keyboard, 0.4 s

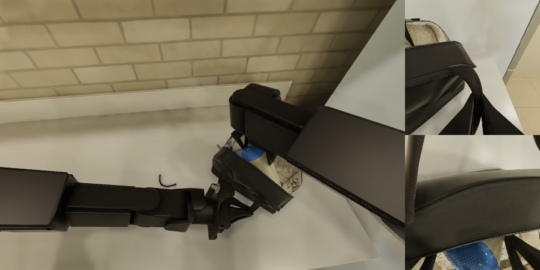R 152 423 275, 16 97 -18, 66 -24 -71, 81. L 106 445 128, 96 26 4, 8 -12 -99, 8. Base. Camera 569, 0 78 63, 100 0 0

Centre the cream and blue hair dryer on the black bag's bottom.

R> a3 f6 s2 k1 j1 x10 L> d1 r2 w4 x8
